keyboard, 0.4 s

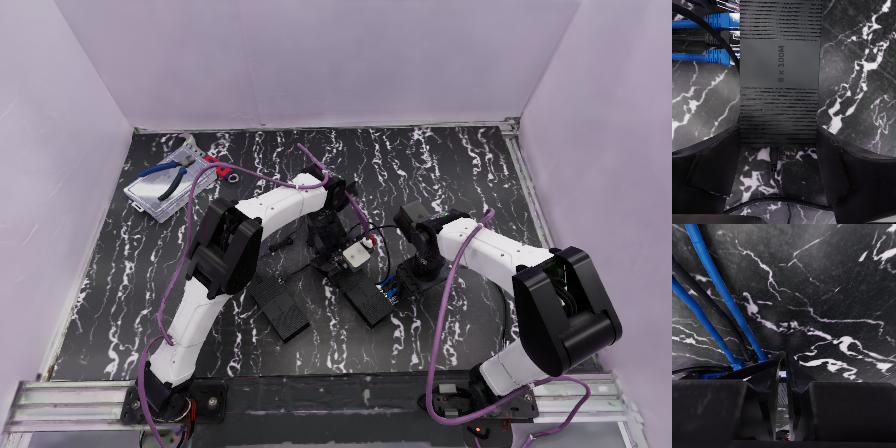R 152 815 334, 3 100 1, 46 0 -89, 6. L 23 818 383, 44 70 -57, -78 -2 -62, 65. Camera 843, 0 84 53, 100 0 0

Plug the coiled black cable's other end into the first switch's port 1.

R> a2 f3 w1 k2 q4 j3 x6 L> d1 w1 x26
